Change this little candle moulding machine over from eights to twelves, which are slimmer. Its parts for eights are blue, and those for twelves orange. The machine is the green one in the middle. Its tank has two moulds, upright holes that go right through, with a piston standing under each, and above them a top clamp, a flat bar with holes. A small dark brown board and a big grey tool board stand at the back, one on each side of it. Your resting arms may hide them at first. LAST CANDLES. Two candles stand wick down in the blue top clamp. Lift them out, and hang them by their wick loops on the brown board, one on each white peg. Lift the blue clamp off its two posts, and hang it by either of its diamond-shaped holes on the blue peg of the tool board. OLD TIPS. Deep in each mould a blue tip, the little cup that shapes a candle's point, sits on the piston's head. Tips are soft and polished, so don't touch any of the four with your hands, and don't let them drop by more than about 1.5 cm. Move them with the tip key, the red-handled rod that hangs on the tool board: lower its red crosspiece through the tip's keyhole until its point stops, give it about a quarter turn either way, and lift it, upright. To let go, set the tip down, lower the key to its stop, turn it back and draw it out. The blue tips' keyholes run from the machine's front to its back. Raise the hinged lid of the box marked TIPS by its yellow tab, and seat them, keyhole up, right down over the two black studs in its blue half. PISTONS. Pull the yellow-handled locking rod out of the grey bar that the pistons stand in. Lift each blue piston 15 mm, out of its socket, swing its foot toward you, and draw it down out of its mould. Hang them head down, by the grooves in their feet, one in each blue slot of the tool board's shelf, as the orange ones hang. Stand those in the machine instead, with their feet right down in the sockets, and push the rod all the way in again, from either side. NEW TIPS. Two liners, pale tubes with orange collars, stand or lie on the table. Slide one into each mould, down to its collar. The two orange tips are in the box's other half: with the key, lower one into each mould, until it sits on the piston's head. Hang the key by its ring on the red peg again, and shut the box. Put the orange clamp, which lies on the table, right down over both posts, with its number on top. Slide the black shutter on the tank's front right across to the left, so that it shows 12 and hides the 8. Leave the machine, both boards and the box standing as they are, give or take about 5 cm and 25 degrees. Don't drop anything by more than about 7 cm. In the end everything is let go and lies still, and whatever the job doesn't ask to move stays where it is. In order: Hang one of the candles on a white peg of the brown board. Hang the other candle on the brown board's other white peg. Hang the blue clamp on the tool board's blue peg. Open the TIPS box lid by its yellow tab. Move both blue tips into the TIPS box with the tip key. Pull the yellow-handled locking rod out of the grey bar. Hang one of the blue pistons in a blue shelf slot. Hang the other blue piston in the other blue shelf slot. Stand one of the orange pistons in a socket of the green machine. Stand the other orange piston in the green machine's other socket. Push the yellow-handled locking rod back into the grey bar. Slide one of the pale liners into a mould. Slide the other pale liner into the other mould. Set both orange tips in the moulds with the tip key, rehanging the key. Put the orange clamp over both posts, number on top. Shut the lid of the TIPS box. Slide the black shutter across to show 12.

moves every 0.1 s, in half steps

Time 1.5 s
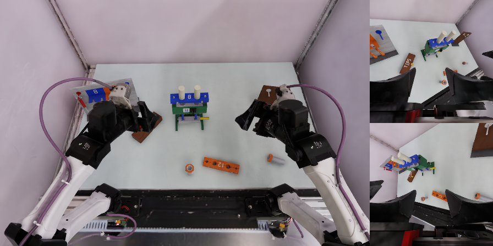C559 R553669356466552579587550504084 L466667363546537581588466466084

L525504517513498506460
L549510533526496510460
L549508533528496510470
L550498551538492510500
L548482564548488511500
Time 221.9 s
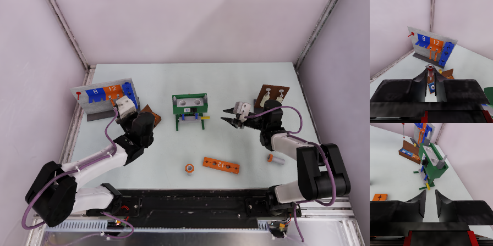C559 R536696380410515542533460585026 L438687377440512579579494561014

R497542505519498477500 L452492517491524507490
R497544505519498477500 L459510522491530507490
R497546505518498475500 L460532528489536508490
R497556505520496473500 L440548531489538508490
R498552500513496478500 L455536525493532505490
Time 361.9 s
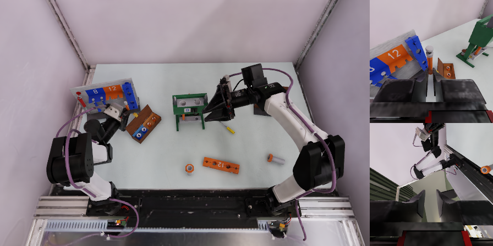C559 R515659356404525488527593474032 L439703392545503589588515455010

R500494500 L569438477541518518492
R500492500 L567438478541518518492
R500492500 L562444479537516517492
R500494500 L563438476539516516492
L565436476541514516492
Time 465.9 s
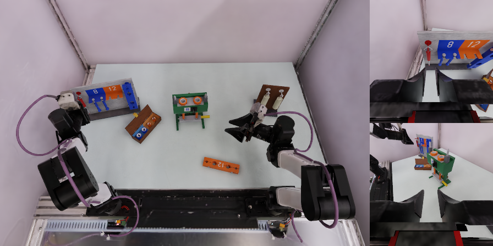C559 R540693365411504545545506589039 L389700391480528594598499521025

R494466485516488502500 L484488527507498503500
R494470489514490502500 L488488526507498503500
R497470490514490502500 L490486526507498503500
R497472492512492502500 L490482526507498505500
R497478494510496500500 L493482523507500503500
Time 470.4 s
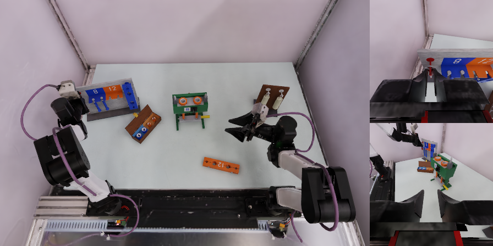C559 R540689364408500540540501592039 L385701404479524595598500522014

hold
L502504498
L502504498
L501498496
L501492494
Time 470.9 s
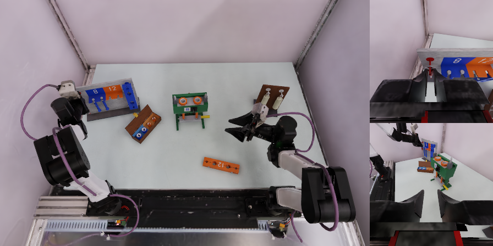C559 R540689364408500540540501592039 L385701404479525595598499522014

L502490486
L507490477
L510488470
L513490464
L511492454
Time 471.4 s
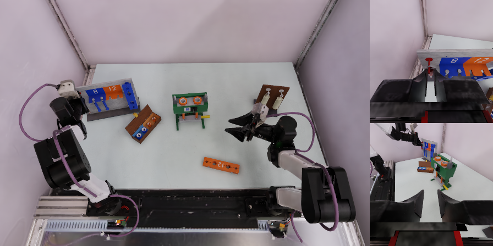C559 R540689364408500540540501592039 L386699403480524595598499521014

L510500448
L511504452
L510502456
L510504462
L508508462
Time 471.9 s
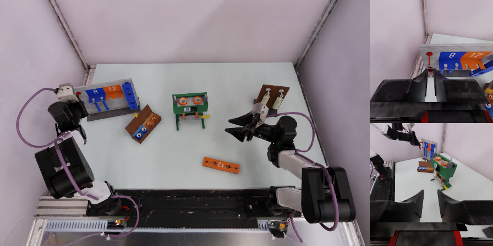C559 R540689364408500540540501592039 L387697398480524595598499521014

L508508462
L508508462
L509508464
L508508471
L507510477
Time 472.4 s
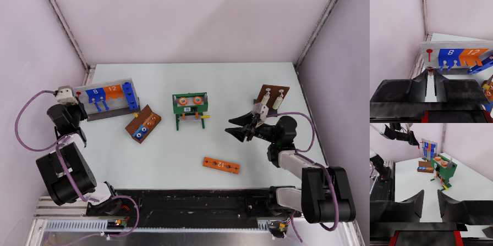C559 R540689364408500540540501592039 L388696395480524595598499521014

L505512481
L503514481
L503512481
L503512481
L504510483
L502502490
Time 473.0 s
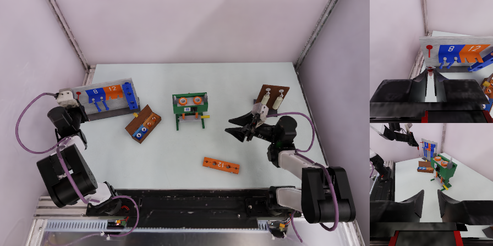C559 R540689364408500540540501592039 L388698392480525595598499521014

hold
hold
hold
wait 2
L526488500500502500490
L553474500500504500490
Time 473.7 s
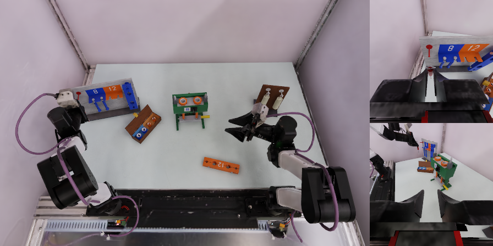C559 R540689364408500540540501592039 L388698392480525595598500521014

L575460501500508500490
L585452503500508500490
L581458502498504498490
L573466501495500495490
L571464503495498495490
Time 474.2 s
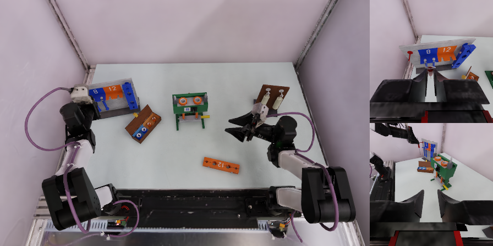C559 R540689364408500540540501592039 L407689392490524597600502510014

L568454506497498494490
L566442508499496494490
L568436510501496496490
L570438510503496495490
L566446508501496496490
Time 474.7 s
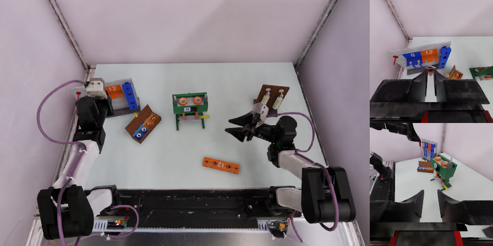C559 R540689364408500540540501592039 L422683392496525597600502504014

L566456508501494494490
L570460510501492494490
L564464511503492495490
L567472512505492495490
L565480516505490495490
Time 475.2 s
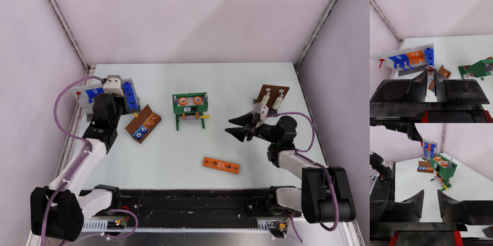C559 R540689364408500540540501592039 L439680391501526597600502498014

L557484518503490493490
L564488523505490493490
L566484524507490493490
L562482525509490493490
L546504523511490492490
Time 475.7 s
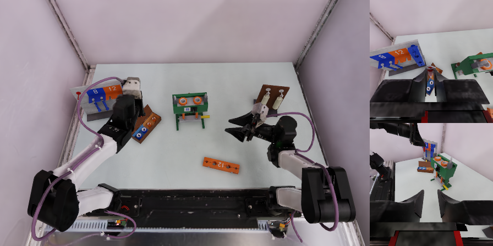C559 R540689364408500540540501592039 L453684391504530595600504495014

L522520525513486492490
L511532523513486490490
L508534515509488493490
L506532513507492493490
L506520513509492493490
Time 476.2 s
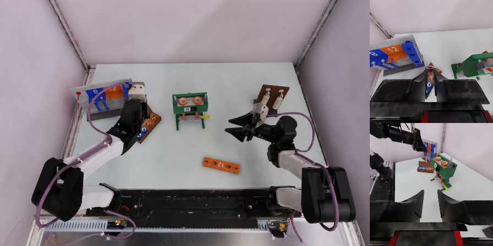C559 R540689364408500540540501592039 L455691393501528596600503498014

L504522514509492493490
L504522512507492493490
L504520512505492493490
L504512512507492493490
L503512510507494493490
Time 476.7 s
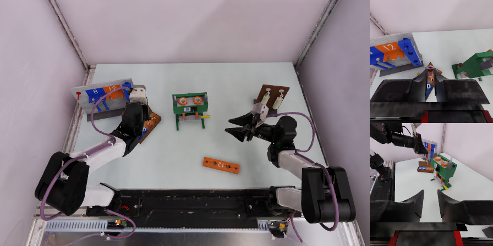C559 R540689364408500540540501592039 L456695394501526597600502498014

L501518508505494493490
L501520508503494495490
L503518510503494495490
L503512510503494495490
L501506508503494495490
